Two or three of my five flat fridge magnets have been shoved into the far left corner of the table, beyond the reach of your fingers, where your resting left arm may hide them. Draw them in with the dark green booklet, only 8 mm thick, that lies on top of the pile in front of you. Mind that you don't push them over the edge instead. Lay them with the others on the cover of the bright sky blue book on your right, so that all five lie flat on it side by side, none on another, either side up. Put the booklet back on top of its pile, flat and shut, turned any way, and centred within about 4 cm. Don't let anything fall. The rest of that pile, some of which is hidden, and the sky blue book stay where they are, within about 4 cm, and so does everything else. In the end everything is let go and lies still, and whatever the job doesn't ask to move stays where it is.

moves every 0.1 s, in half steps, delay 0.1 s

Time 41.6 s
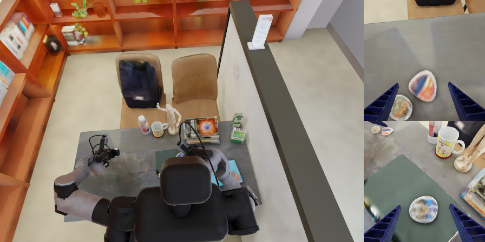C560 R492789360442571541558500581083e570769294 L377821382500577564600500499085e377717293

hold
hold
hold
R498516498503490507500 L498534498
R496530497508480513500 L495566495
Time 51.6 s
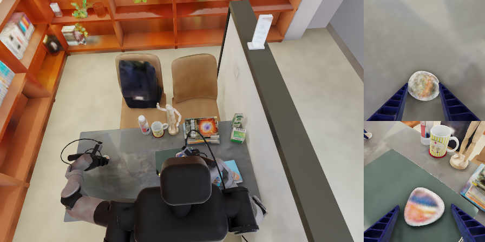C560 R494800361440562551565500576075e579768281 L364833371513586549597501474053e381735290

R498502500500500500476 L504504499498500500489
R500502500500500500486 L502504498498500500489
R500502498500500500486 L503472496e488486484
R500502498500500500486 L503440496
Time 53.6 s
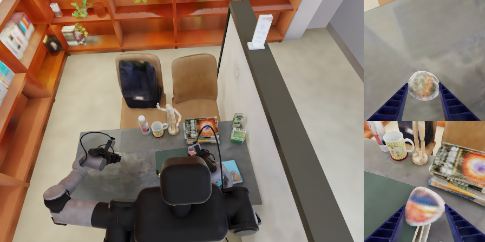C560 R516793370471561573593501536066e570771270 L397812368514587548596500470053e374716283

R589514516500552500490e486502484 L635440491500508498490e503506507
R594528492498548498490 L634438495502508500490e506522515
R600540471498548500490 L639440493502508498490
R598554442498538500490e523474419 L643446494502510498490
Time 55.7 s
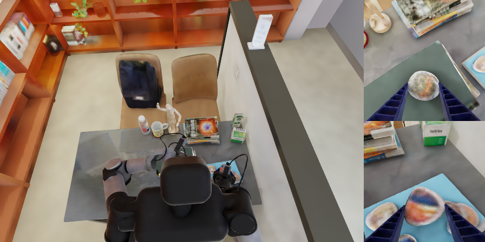C560 R562820346526561575594500467066e569758236 L495797362521586546591500458053e419746321

R496538499e509512520 L498528498
R500520500500502500514e528504518 L500516498498502500516
R498508500500500500512 L500510498500502500516e493492503
R498502500500500500509 L500504500500502500512
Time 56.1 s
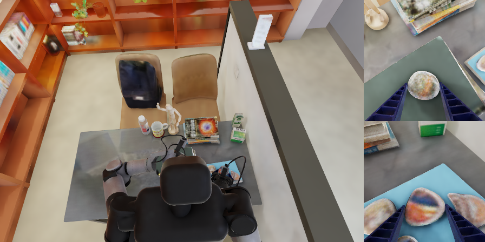C560 R561825346527562574594500465076e568760239 L494801362521586545591500458066e418747320

hold
hold
hold
hold
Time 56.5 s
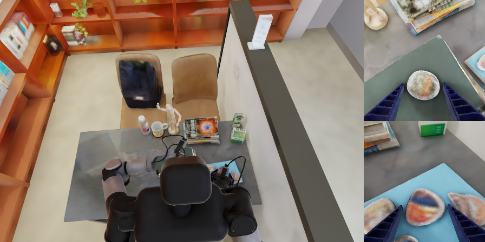C560 R561825346528562574594500465077e568760239 L494801362521587545590500457068e416745320

R491468507500498500500 L483472503502498498500
R484434512500496500500 L469444503
R448414534500486502500 L424452510507498497500
R421414553498478502500e510536566 L386474515511496496500
R405412564498476502500e502548593 L365490509509494495500
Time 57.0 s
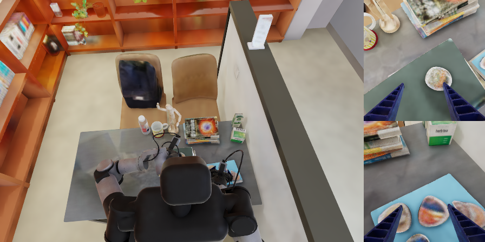C560 R550809353520564574597498475077e568764248 L476792364522583551591500459068e401738313

R405412562498474500500 L371486508509496495500
R399422553498464500500 L367486510511494496500
R396434543494454499500 L369488510511494496500e410440391
R405454526492450499500e517512602 L367490508509496495500e428430392
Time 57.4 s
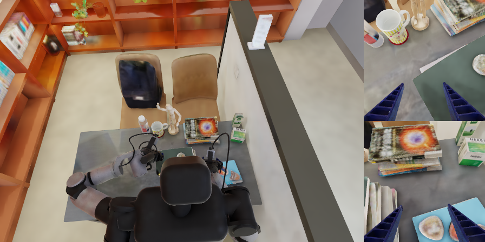C560 R532797361503568574600496500077e568770265 L452790367523579557592500462068e382728297

R416464517494450499500e528502593 L365488509509494495500
R428478507492448497500 L379490512509494497500
R430482505492448497500 L398494508506494499500
R435486502492450497495 L443498503
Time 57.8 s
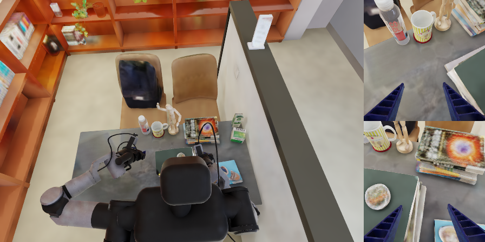C560 R515792362476572565593497538077e571771282 L428787369524574563593500465068e373714281

R433488502492450497495 L480502499
R435488502492448497495 L502502498
R435488502492448497500
R445490504492456497500
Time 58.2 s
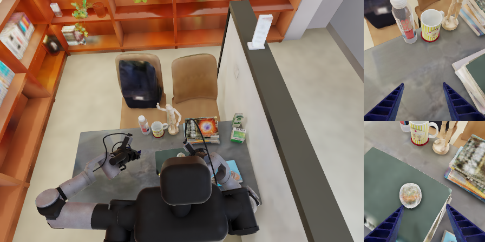C560 R500790361455577546571499570071e572768297 L425787369523574563594500466068e372710279

R449492502492462497500e502468577
R473496504496480497500e509476548
R495498505500494498500
hold
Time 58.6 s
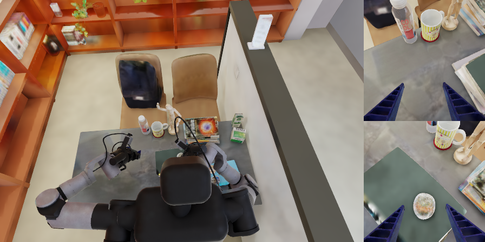C560 R494789361450579536559501581071e572764306 L425787369523574563594500466068e372710279

hold
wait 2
R498514500508504511500
R498528500519510523500
R504544488517512523500
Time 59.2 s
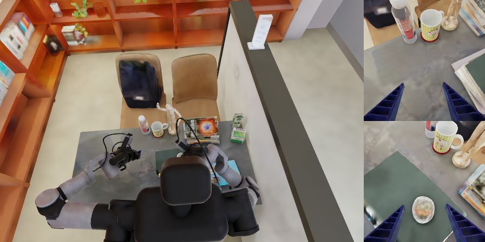C560 R493791362445571543561499579071e575766299 L426787369523574563594500466068e372710279

R502544488515510523500
R501540492508506513500
R505542493501504504500
R500522498502502502463
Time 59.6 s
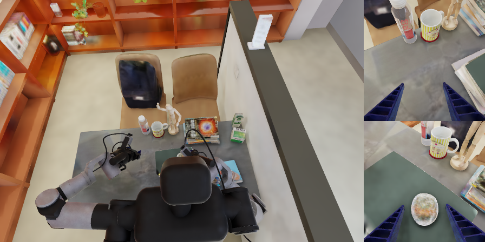C560 R493799362440561551565500576071e579768283 L426787369523574563594500466068e372710279

R501514496500500500463
R498502498500500500476
R498502498498500500488
R500502498498500500488
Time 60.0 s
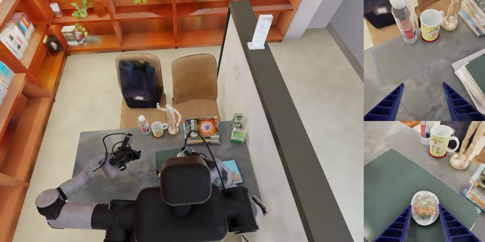C560 R493800361440561551565500576046e579768281 L426787369523574563594500466068e372710279

R500502498500500500488
R500470498
R500438498
R497446504
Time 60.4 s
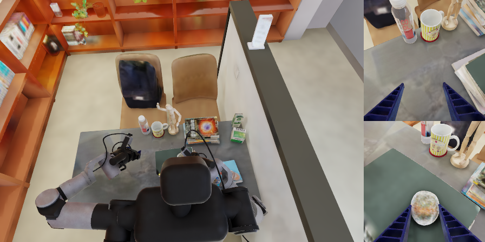C560 R494795360440562551565501576046e579768282 L426787369523574563594500466068e372710279

R497478504
hold
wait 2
R537500512500516500490
R574502522500530500490
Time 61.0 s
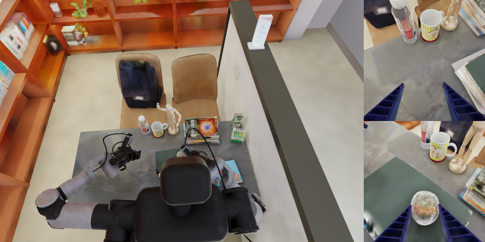C560 R496792362442561554568500573046e579768281 L426787369523574563594500466068e372710279

R607508527500544500490
R627508532500552500490
R632514526498554500490
R632516521500554500490
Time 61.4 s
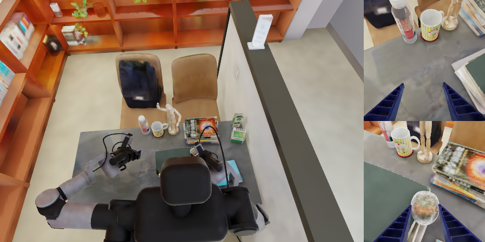C560 R520794368464562570589500545046e579767269 L426787369523574563594500466068e372710279

R631528502500552500490
R630540486500550500490
R624552469500546500490
R620558458498544500490
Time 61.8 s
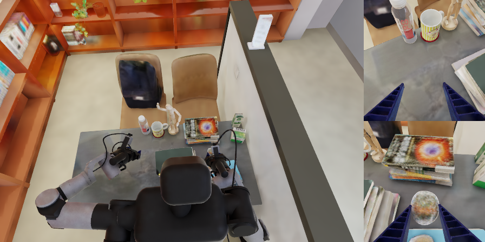C560 R546801367491560579599501511046e574765253 L426787369523574563594500466068e372710279

R619562452496544499490
R618562454498544500490
R603554459498538500490e487482464
R588546465498532500490e501486478
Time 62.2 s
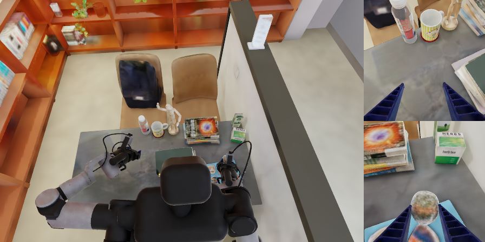C560 R570813358515562577598502479046e568762241 L426787369523574563594500466068e372710279

R547524483500514498490
R516510490
hold
hold
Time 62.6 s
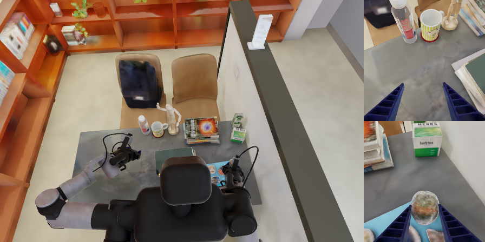C560 R575816356520561576596501473046e568760239 L426787369523574563594500466068e372710279

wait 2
R502528498
R504556499
R503560494
R498544498e514504512
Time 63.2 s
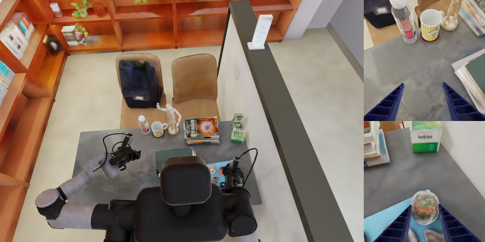C560 R576823355521561576596501473046e568761240 L426787369523574563594500466068e372710279

R498524500498500500516e524500512
R496512501498498498516
R496504501500500500512
R496502499
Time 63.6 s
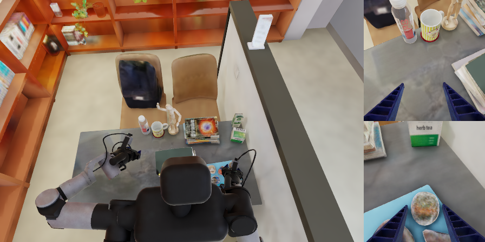C560 R576826355521561576596500473061e569761241 L426787369523574563594500466068e372710279

hold
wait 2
R491470509
R485440516
R459428554502494500500
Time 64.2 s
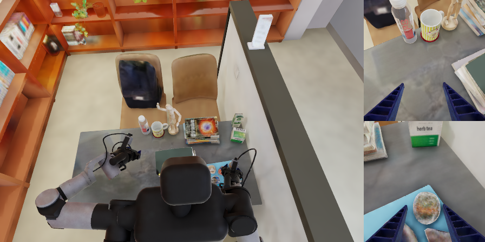C560 R575821356521562575596500472061e570763245 L426787369523574563594500466068e372710279

R437436581500492500500e517538586
R423430593502488500500e520540608
R423424589500484500500
R425416579498474500500
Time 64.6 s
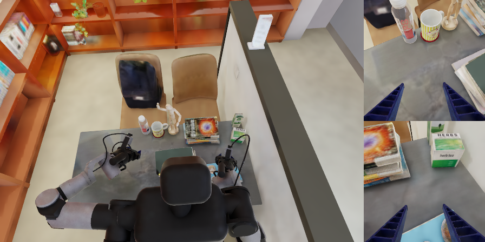C560 R561808372516564576598500480061e574767261 L426787369523574563594500466068e372710279

R426406574498468500500
R434400563498462498500
R435394557498458500500
R448406547498462500500
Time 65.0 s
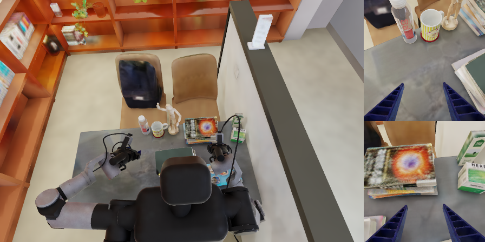C560 R545790384494567574600501508061e578768283 L426787369523574563594500466068e372710279

R457416540500468498500
R481456521500484498500
R498484510
R504502501
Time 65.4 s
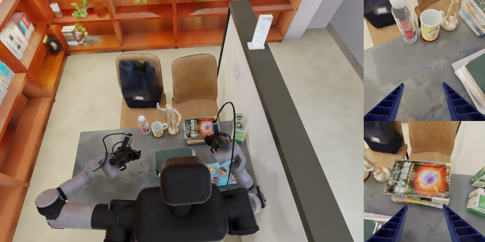C560 R540780389484567573598501521061e581764296 L426787369523574563594500466068e372710279

R504500501
R504500501
hold
hold
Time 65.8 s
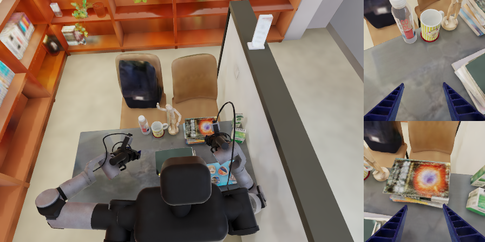C560 R540780389484567573598500521061e581764296 L426787369523574563594500466068e372710279

hold
hold
hold
hold
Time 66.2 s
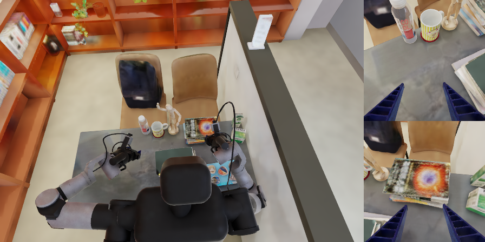C560 R540780390484567573598500521061e581764296 L426787369523574563594500466068e372710279

hold
hold
hold
hold
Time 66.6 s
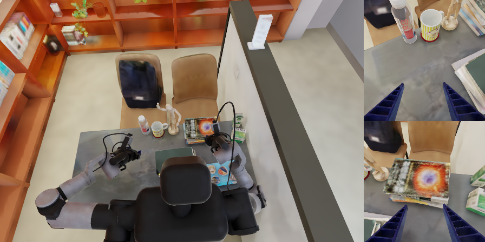C560 R540780390484567573598500521061e581764296 L426787369523574563594500466068e372710279

hold
hold
hold
hold
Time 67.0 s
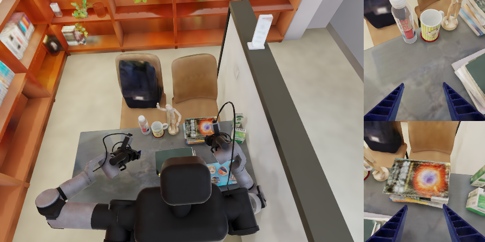C560 R540780390484567573598500521061e581764296 L426787369523574563594500466068e372710279

done
